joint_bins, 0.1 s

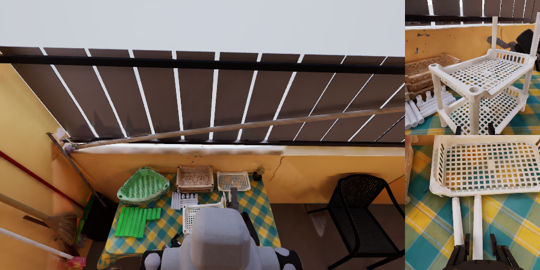R joints -12 4 -13 -97 17 41 -23, 424 -166 29, 64 -4 -77, -6 -100 -1, 32. L joints 60 3 -13 -105 -4 -34 -45, 177 158 123, 78 -58 -26, -60 -80 0, 46. Camera -74 72 1280, 68 -2 -73, -1 -100 2

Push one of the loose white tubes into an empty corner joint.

128 128 128 131 128 126 128 112 127 134 134 128 128 130 138 123
